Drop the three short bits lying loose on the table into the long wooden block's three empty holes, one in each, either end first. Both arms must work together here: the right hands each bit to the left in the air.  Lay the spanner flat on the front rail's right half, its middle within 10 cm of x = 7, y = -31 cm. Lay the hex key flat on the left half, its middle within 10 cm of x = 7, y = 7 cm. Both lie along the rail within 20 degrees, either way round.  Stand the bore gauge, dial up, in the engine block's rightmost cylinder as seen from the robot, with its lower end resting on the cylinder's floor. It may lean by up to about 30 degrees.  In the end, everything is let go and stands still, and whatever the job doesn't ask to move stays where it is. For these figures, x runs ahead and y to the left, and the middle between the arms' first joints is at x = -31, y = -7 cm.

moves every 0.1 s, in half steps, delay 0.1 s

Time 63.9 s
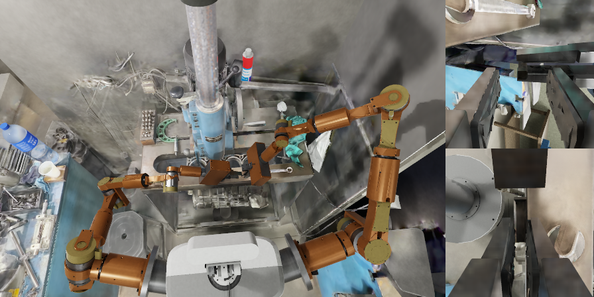C561 R524750355463593496492501600004e618631358 L519747355592538508538408503024e374753344

L514506501
L514506501
L514506499
L508502499500500500476
L502500500498500500476
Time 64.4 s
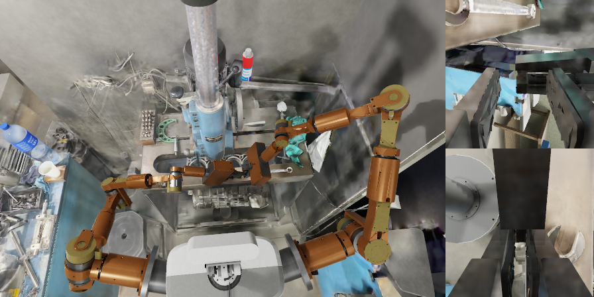C561 R525750355463593496492501600004e618631358 L522748355592539508538408502005e377753344

L500500500500500500495
hold
hold
R500500500500500500514
R500500500500500500514
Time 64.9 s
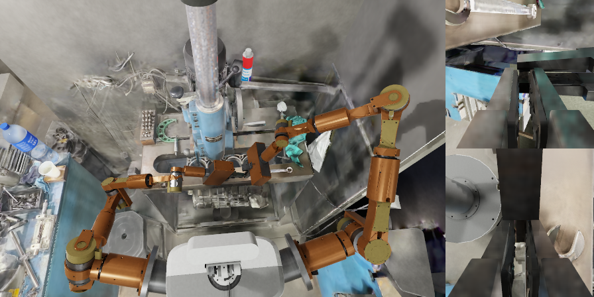C561 R525750355463593496492501600012e618631358 L522749355592538508538408503005e377754344

R504496500500500500505
R506492500 Le505510492
R512476505 L494488500e502506496
R517464507496500500500 L488478497
R519466508484500497500 L488476497
